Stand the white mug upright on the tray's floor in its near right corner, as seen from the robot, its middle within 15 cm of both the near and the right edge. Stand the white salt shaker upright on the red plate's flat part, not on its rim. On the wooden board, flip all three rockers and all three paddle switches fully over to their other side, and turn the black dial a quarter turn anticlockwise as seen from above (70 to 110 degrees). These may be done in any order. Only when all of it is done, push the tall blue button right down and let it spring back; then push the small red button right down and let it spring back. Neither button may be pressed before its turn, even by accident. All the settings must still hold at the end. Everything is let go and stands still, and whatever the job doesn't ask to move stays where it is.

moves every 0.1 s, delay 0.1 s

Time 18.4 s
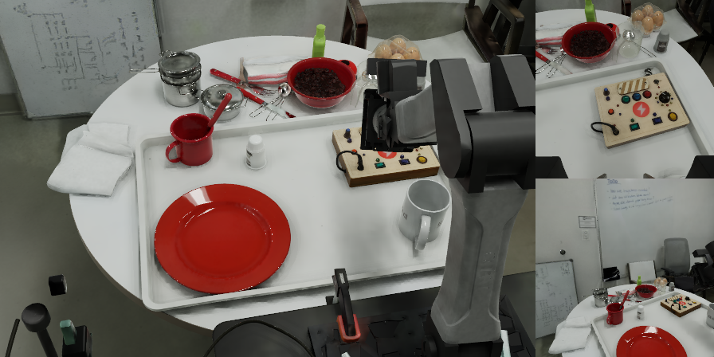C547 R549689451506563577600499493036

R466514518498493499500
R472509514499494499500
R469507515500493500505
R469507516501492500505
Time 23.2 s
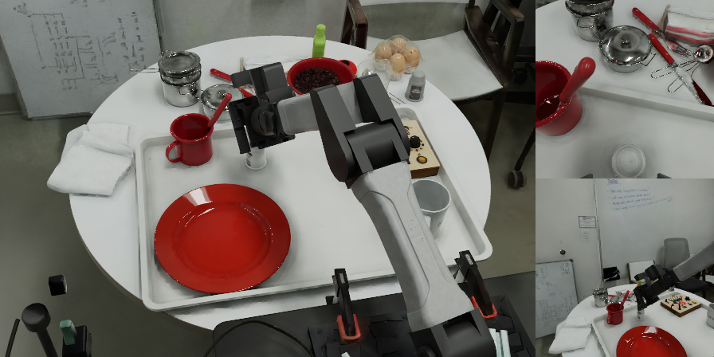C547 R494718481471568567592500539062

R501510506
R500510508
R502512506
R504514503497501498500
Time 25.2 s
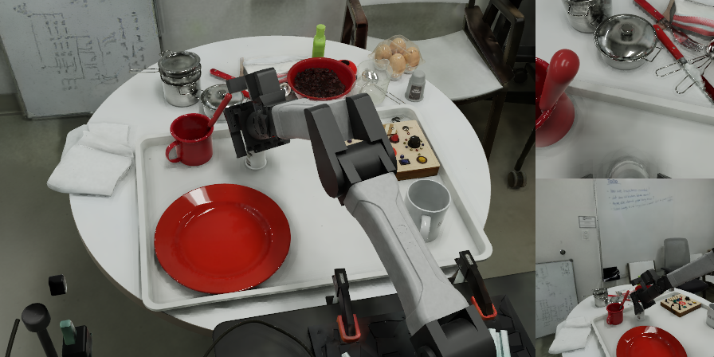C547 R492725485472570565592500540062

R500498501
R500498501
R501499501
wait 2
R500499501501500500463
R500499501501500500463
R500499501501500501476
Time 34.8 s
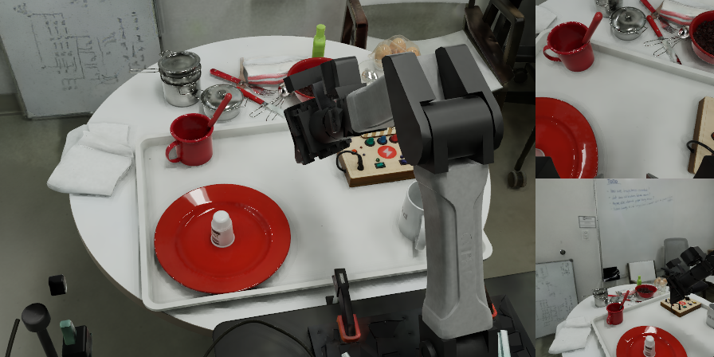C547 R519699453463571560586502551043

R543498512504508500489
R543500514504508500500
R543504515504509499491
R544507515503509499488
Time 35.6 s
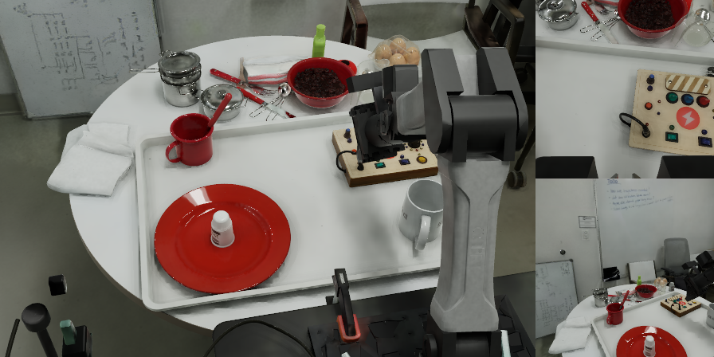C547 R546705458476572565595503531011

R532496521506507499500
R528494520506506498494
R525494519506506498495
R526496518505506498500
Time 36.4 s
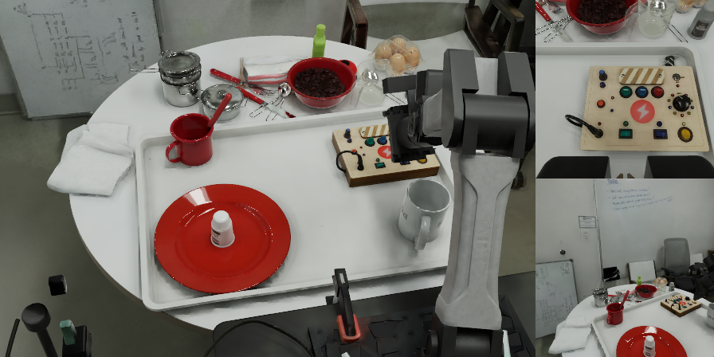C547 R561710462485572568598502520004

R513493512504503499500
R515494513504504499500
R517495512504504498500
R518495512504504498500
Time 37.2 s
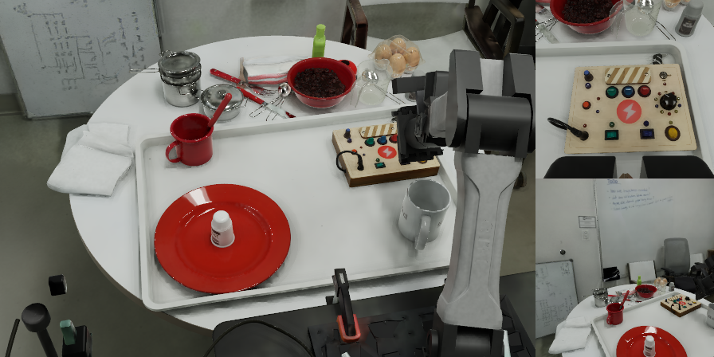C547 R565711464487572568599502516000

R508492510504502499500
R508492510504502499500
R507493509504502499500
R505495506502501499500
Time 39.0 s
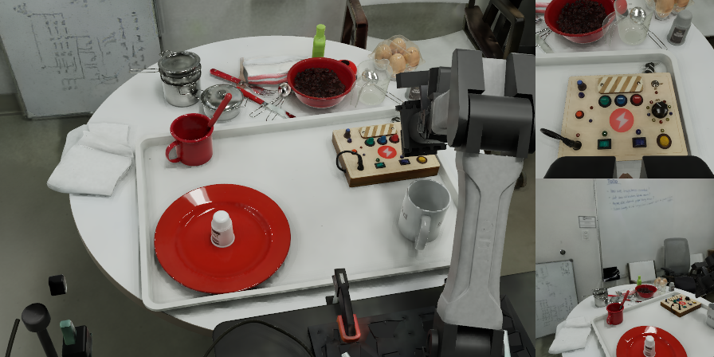C547 R567709466489570571599501514000

R495501506
R490503513500499500500
R484506526500498499500
R479508534
R477508529
R476508527498498500500
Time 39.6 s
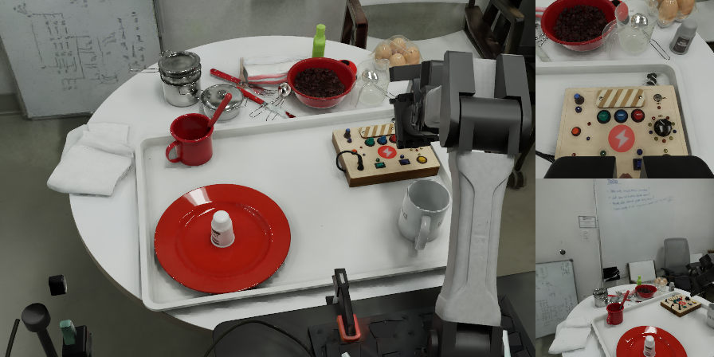C547 R565711475489569572599499516000

R478510525497498501500
R482509526
R483513520
R484515513496500501500
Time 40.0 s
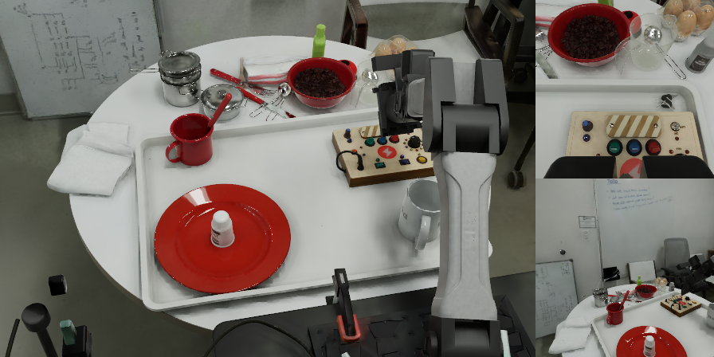C547 R559713485487569572598499519000

R487514508496500501500
R490516503496500501500
R492514501
R494513501
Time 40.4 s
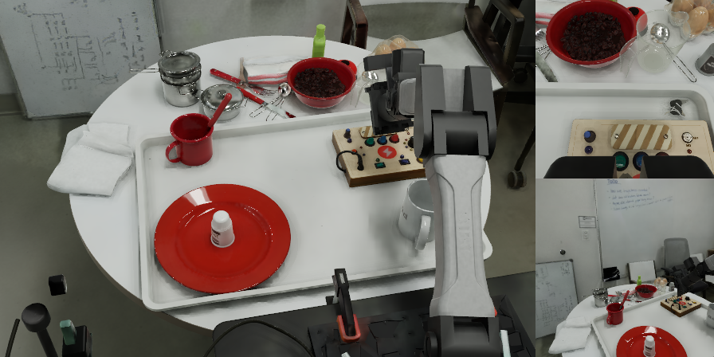C547 R557717489486570570598499520000

R494510501
R493509501
R493508502
R493508504
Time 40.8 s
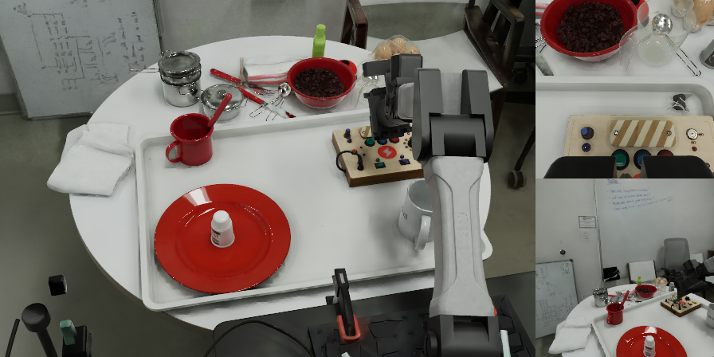C547 R557720488487572568598500520000

R493508504
R493505504
R493502504
R493499505
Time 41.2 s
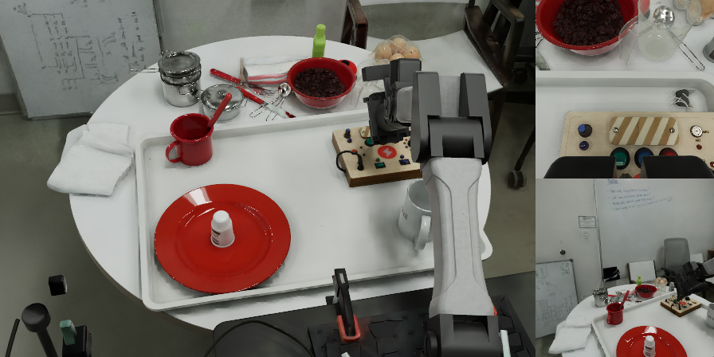C547 R557723488487573567598500519000

R493497505
R493497505
R493498505
R494498505
R496498504
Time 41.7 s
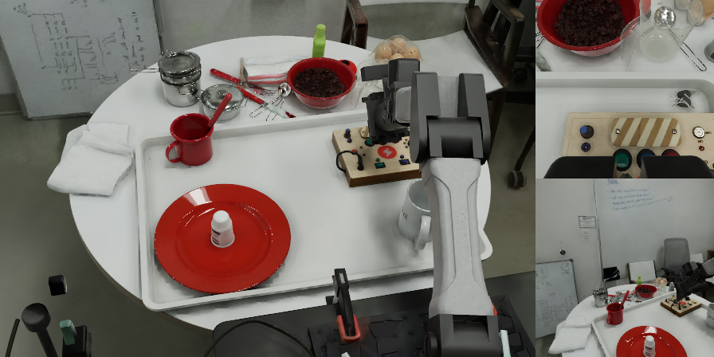C547 R556723489486572568598500519000

R498499502
hold
hold
hold
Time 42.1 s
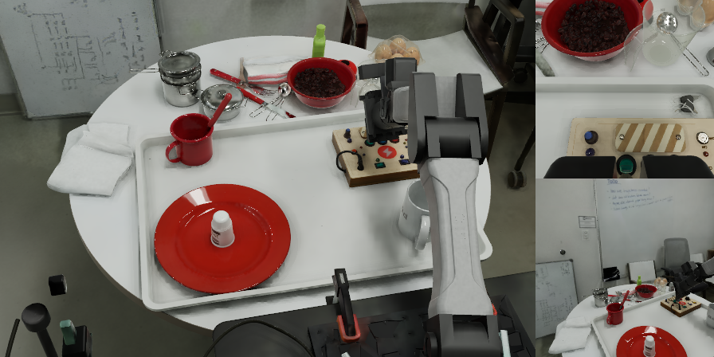C547 R555723490486571569598500519000

R501501499
R501502499
R501502498
R501501499
R501501499
R501501499
R501501499
R500504503
R499507508
R499509510501499500500
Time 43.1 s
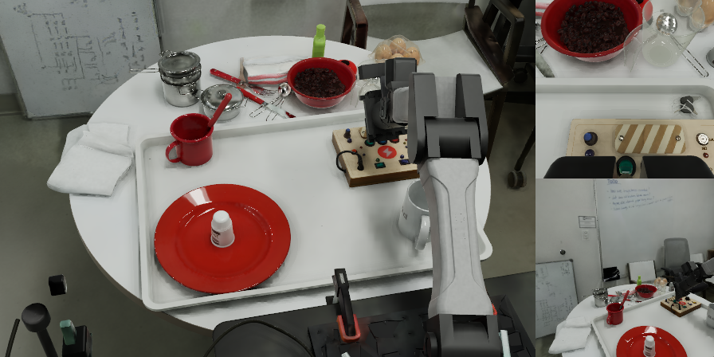C547 R555723491486571569598500519000

R499510509
R498512501
R499511498
R499499498499500500500
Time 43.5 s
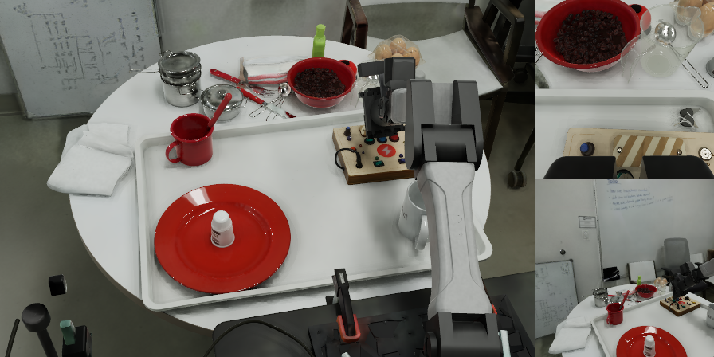C547 R555724495486569571598500519000

R499491501500500499500
R499478505503500499500
R499465509505500500500
R505466504503500500500
R511467499
R518468492500501500500
R522471487498501499500
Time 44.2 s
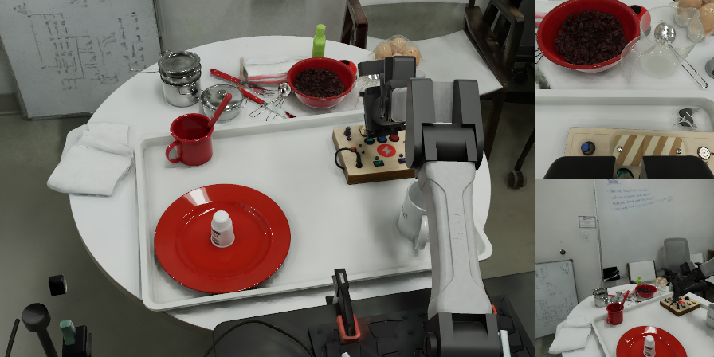C547 R556723494486569571598500519000

R520474490
R516481492499499500500
R510487493499498500500
R503491496
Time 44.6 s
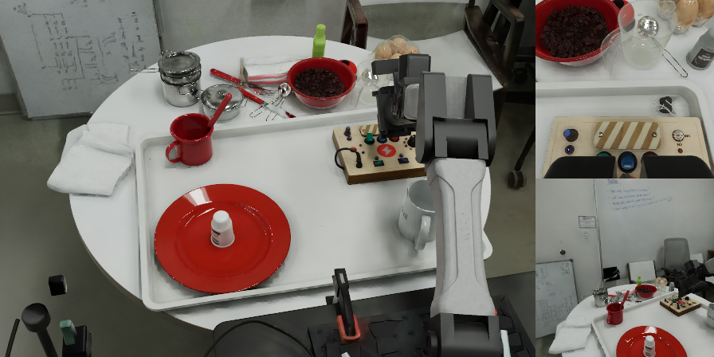C547 R562721491489571570599500516000

R500494498
R500496499499498500500
R500496499
R499499500
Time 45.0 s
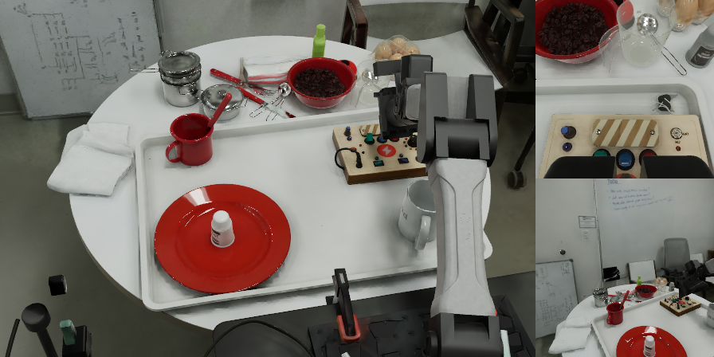C547 R562722490488571569599500516000

R498501501
R497504502499497500500
R497506501499497500500
R498504500
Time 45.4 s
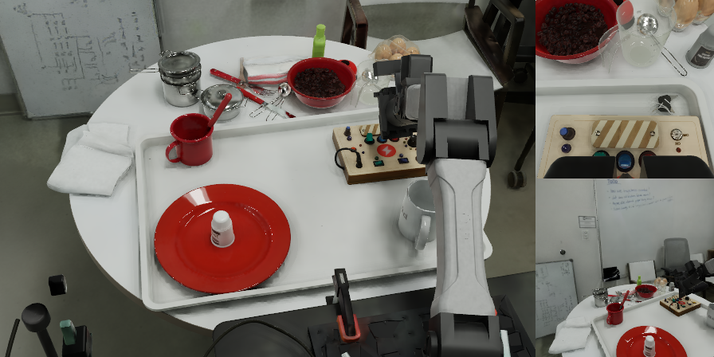C547 R562722491488571569599500516000

R498502498
R498499499
R498497500
R498497500
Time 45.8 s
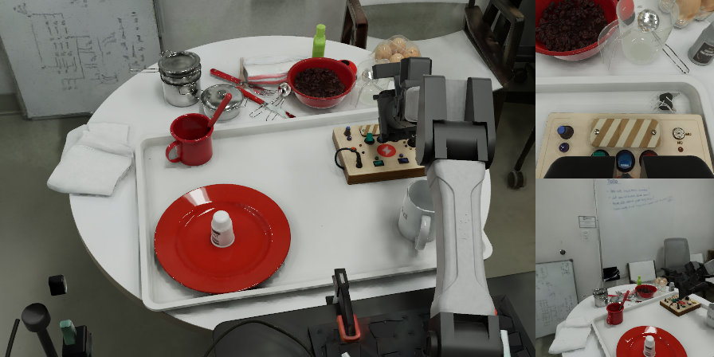C547 R562724491488572569599500517000

R498497500
R498498500
hold
hold
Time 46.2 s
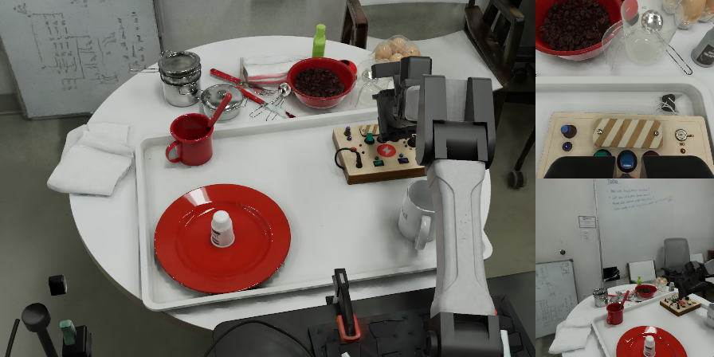C547 R562723491487572568598500519000

hold
R500498501
hold
hold
R501498501
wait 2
R502498503
R504498505501501500500
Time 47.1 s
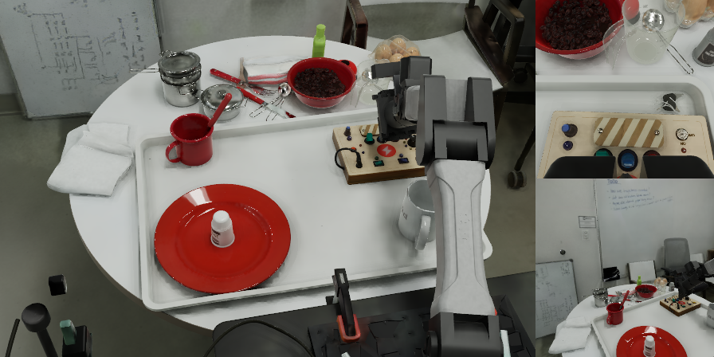C547 R562723491487572568598500519000

R504498505
R503503502
R503508498
R503510496
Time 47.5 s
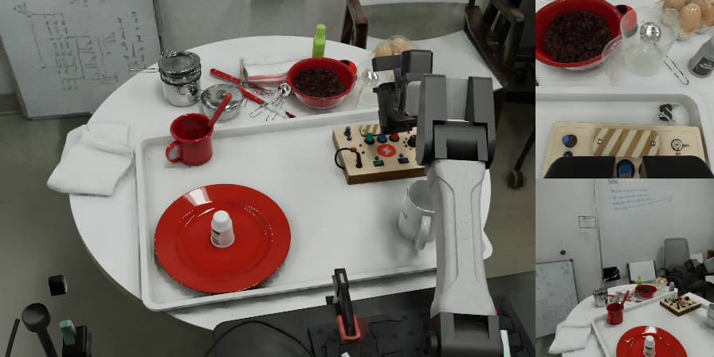C547 R562720493487570570598500519000

R503510495
R503510495
R503510496
R502508496
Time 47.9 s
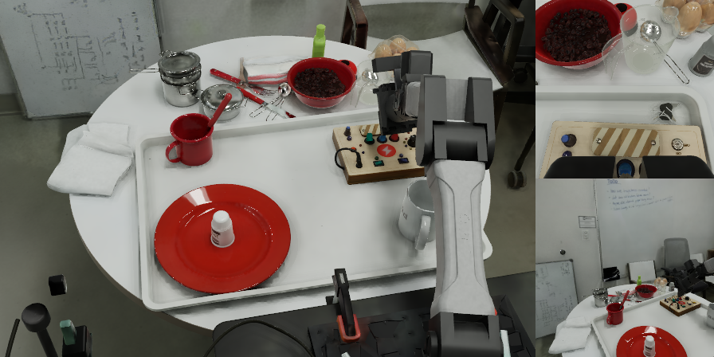C547 R562721493487570570598500519000

R502504497
hold
hold
hold
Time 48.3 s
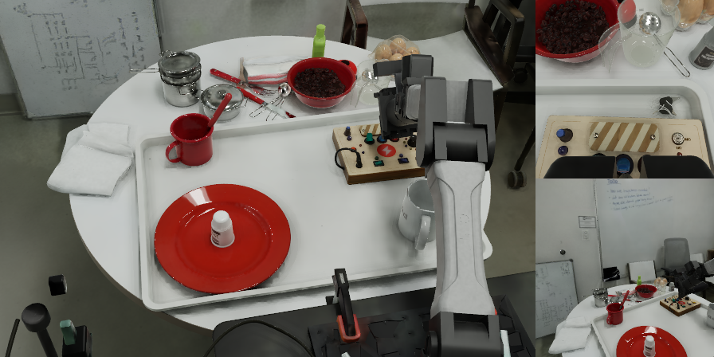C547 R563723492487572569598500519000

hold
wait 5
R500498501
R500497502
R500496502
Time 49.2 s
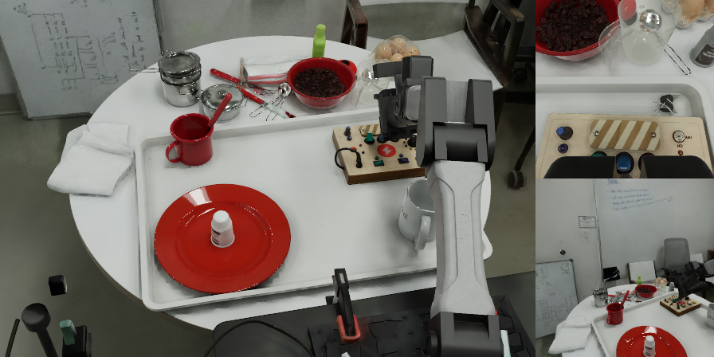C547 R563724492487572568598500519000

R500496502
R498496504
R495495505502499500500
R495500508
R496504510
R497507513
R497513513502499500500
R496517506
R496517500
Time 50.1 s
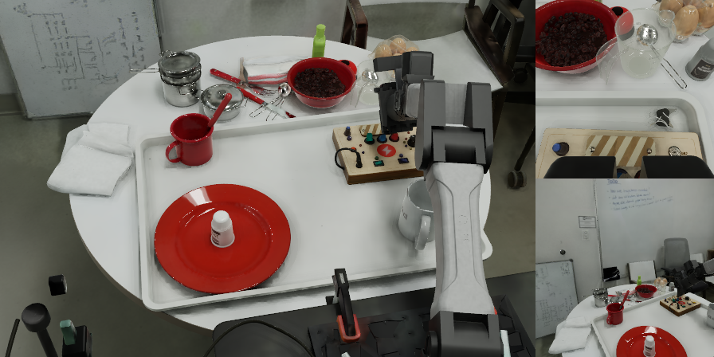C547 R563722496487569571598499519000

R496505502500499500500
R496495505502499500500
R496482509504500500500
R497468513506500500500
R503469508505500500500
R509470504503501500500
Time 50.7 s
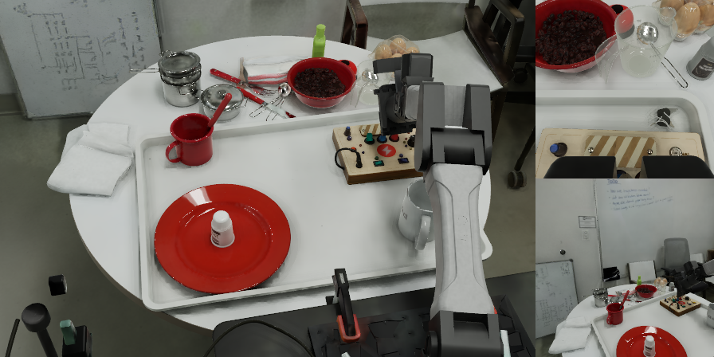C547 R563723496487569571598499519000

R515473496500502500500
R518479489498503500500
R517487487496503500500
R513496489496502501500
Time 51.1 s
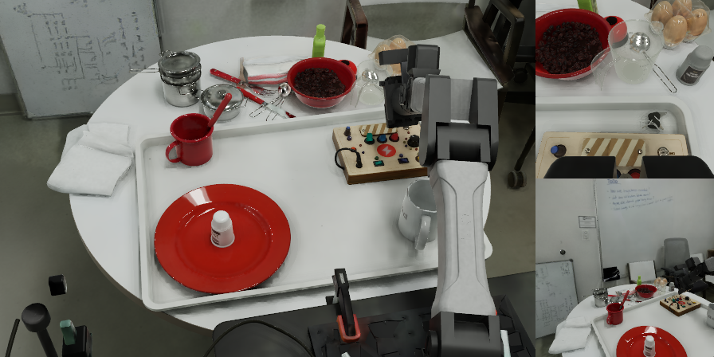C547 R566717495489568572599499517000

R508501493496501501500
R502505496497500501500
R500507498
R499508500
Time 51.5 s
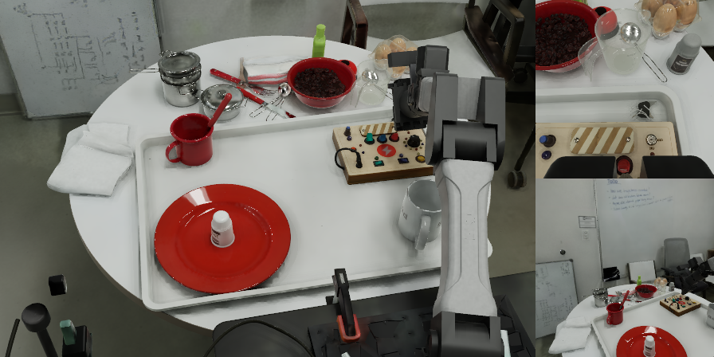C547 R569718493490570570599500515000

R499508501
R498511501
R497514502
R496517502498499500500
R496518502
R496515501
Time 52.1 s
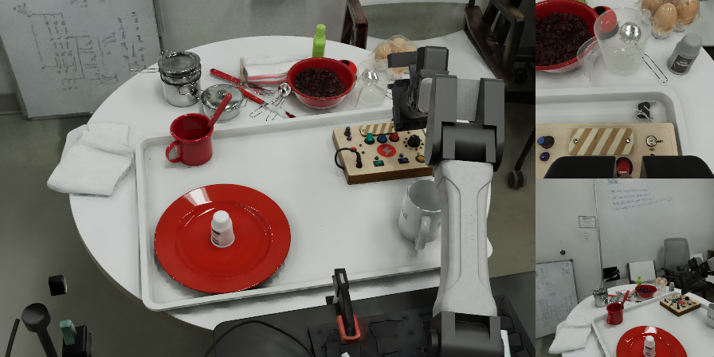C547 R569719494490570570599500515000

R497512499
R498509499
R498509500
R498509500
R498509500
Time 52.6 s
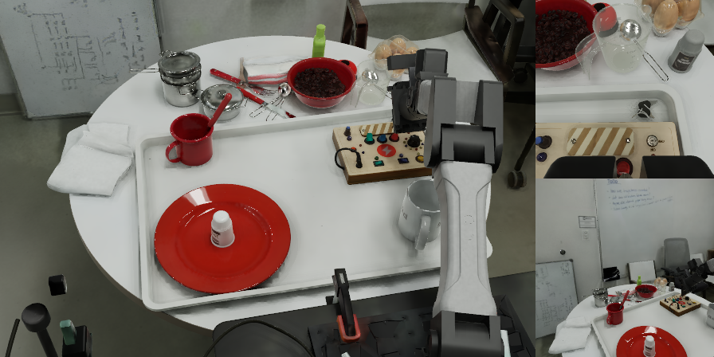C547 R569720494490571570599500515000

R498509498
R499508497
R499505498
R499502499
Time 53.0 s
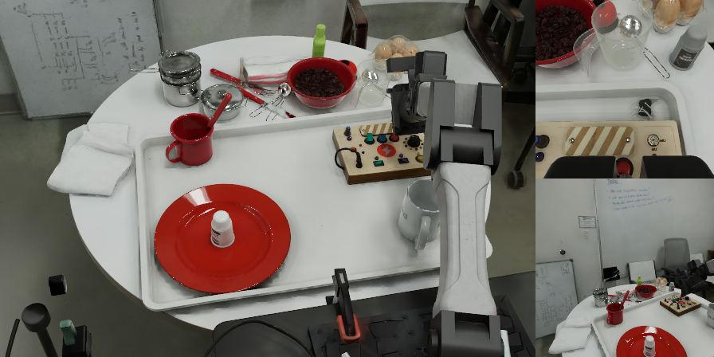C547 R569722494490571569599500515000

hold
R499497502
R499498502
R499497502
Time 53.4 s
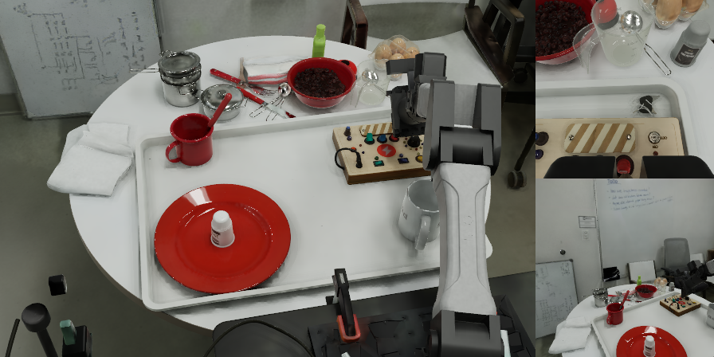C547 R569723493490572569599500515000

R499498501
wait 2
R498504503
R497508506501499500500
R498511509
R498514508501499500500
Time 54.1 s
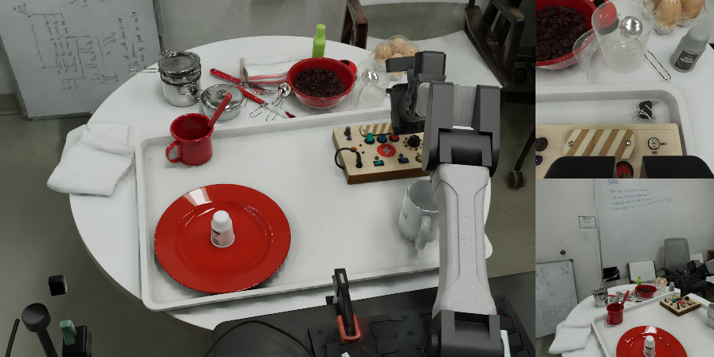C547 R569722496490571570599500515000

R498515502
R498515497
R499501499500500501500
R499492502501500500500
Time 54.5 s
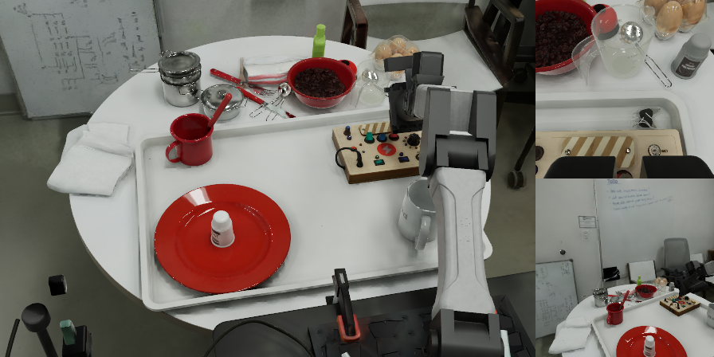C547 R569724498489569571599499516000

R500479506504500500500
R500466510506500500500
R497467506505500500500
R494468501504500500500
R487469491501500500500
R484471486500500500500
R487473490
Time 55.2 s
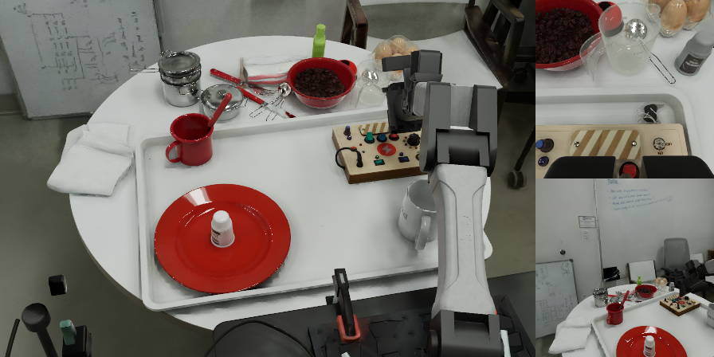C547 R567722495489571569599500517000

R490478496503501500500
R494482499503502501500
R498483501503503501500
R500485504503503501500
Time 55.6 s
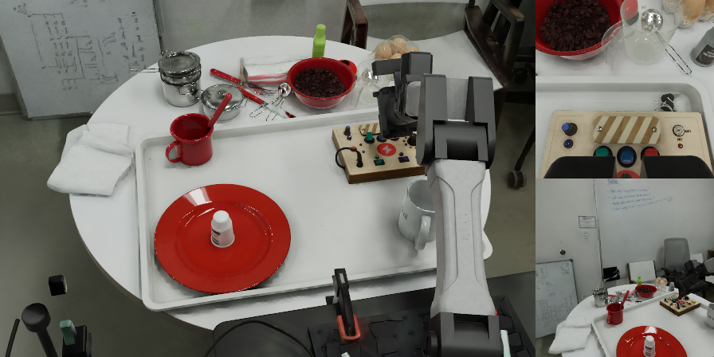C547 R562722490487573567598500519000

R501485507504503500500
R501487508504502500500
R500488508504502501500
R500491509504502501500
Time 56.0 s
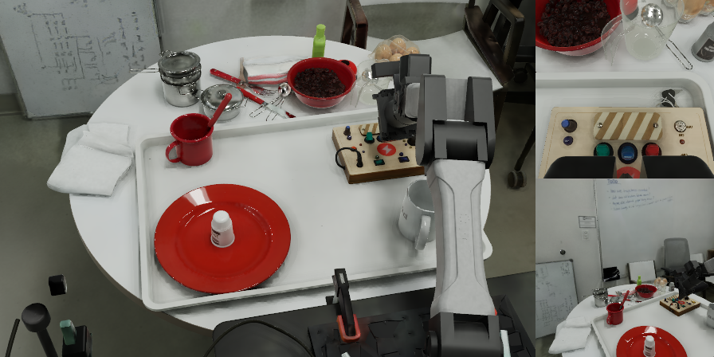C547 R562723490488574566598500518000

R501494510504502501500
R501497510504502500500
R501500509503502500500
R500503505
R500504503
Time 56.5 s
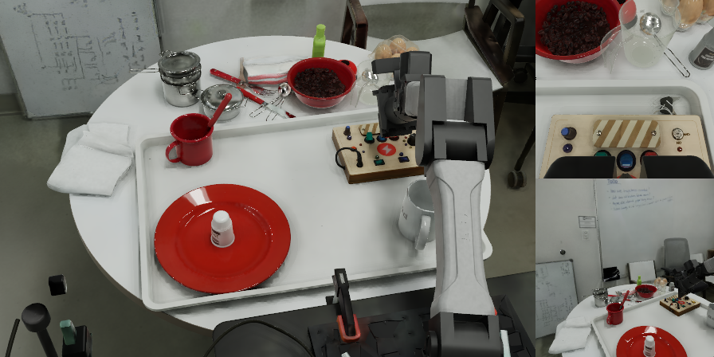C547 R562722492488572568598500518000

R500502503
R501500503
R501500503
R500500503
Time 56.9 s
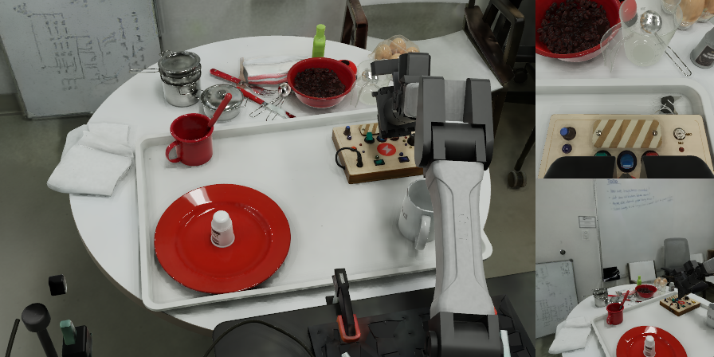C547 R562723492488573568598500518000

R500500502
hold
hold
hold
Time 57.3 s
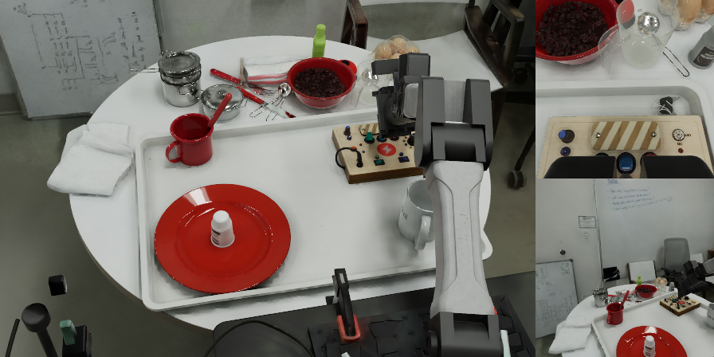C547 R562723492489572569599500516000

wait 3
R500504505501500500500
R499508510
R499510513502500500500
R498512511502499500500
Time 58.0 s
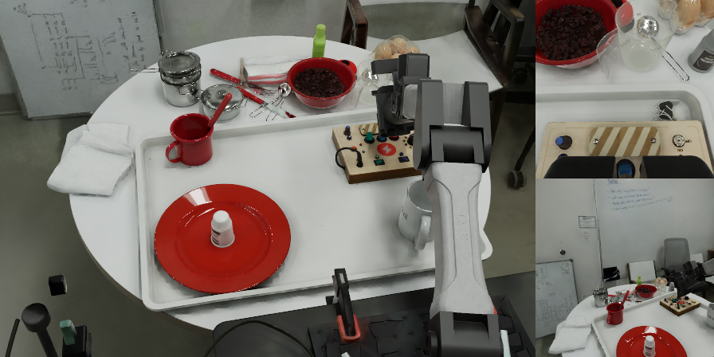C547 R562723495489570570599500516000

R498514502
R499513498
R500502498499500500500
R500493501501500500500
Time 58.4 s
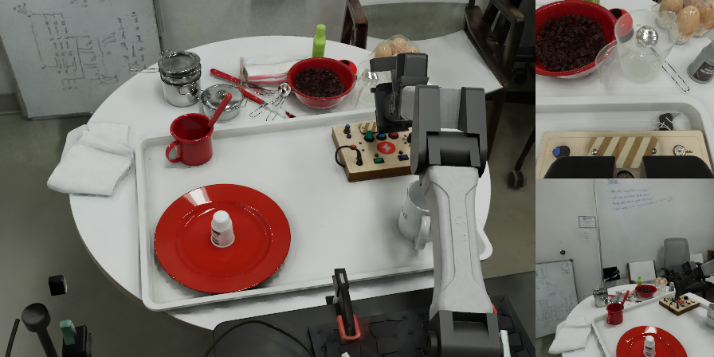C547 R562723498489568572599499516000

R501480505503500500500
R501467509505500500500
R501454513507500499500
R501443516509500499500
R501443515509500499500
R501447514509500500500
R501456511507500500500
R501467508505500500500
